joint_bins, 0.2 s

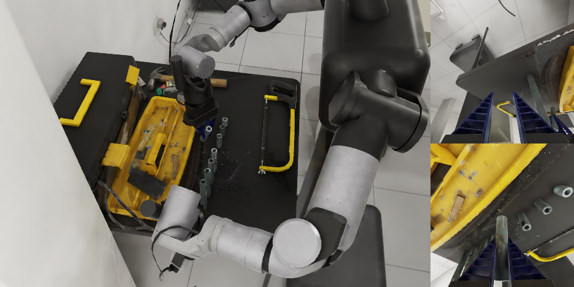R joints -74 -29 73 -68 -83 74 4, 371 -42 99, -9 8 -99, -65 -76 0, 20. L joints -23 65 -26 -87 91 82 13, 284 301 121, -16 -36 -92, 91 -42 1, 37. Camera 190 763 1080, 11 -62 -78, -98 -19 1

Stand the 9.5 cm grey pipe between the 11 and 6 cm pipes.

140 127 120 135 115 123 129 11 128 128 128 128 128 128 128 94
